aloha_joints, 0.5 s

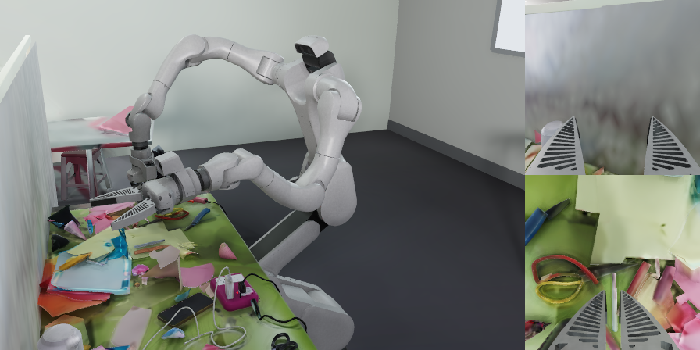R joints 46 -28 -154 -88 52 -16 43, 386 -250 42, 0 0 -100, 99 13 0, 22. L joints 55 2 -14 -116 -3 48 -1, 608 391 329, 98 19 -11, 20 -98 8, 119. Base. Camera 741 1530 821, -40 -85 -34, -91 42 0
[0.963, 0.030, -0.250, -2.032, -0.058, 0.831, -0.010, 0.99, 0.805, -0.495, -2.691, -1.540, 0.915, -0.287, 0.742, 0.18, 0.000, 0.000, 0.000]

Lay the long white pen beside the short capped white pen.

[0.963, 0.030, -0.250, -2.032, -0.058, 0.831, -0.010, 0.99, 0.783, -0.493, -2.691, -1.528, 0.914, -0.284, 0.734, 0.18, 0.000, 0.000, 0.000]
